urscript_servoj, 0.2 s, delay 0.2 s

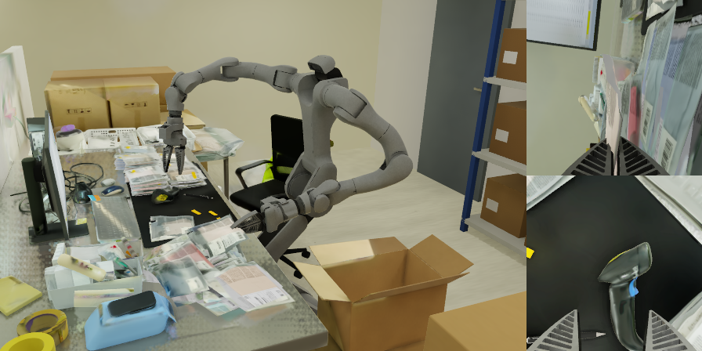R joints 19 -57 -108 -94 63 -69 34, 306 -285 141, 12 13 -98, 73 -68 0, 64. L joints 134 21 3 -129 68 19 7, 198 291 100, 98 7 -16, -15 -12 -98, 4. Base. Camera 615 1715 841, -33 -88 -34, -94 35 0
servoj([0.3315, -0.9968, -1.8916, -1.6338, 1.0909, -1.1966, 0.5995]) # right
rq_move(119) # right
servoj([2.3462, 0.3619, 0.0562, -2.2436, 1.1795, 0.3259, 0.1275]) # left
rq_move(247) # left
set_base([0.000, 0.000, 0.0000])

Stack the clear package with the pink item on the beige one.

rq_move(118) # right
servoj([2.3414, 0.3619, 0.0719, -2.2528, 1.2137, 0.3408, 0.1125]) # left
rq_move(255) # left
set_base([0.000, 0.000, 0.0001])
